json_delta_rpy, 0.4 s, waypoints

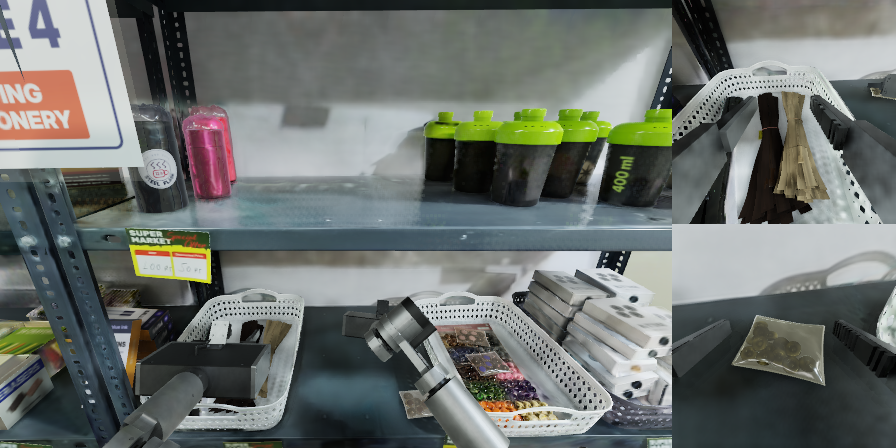R 770 -119 24, 85 -17 -49, -20 -98 1, 91. L 582 183 133, 93 -3 -36, -3 -100 0, 47. Base. Camera 129 0 516, 94 0 -33, 0 -100 -1

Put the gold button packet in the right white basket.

{"right": {"position": {"x": 0.2, "y": 2.1, "z": -7.4}, "rotation": {"roll": 0.1, "pitch": 0.2, "yaw": 0.2}, "grip": 1.00}, "left": {"position": {"x": 0.0, "y": 0.2, "z": 0.0}}}
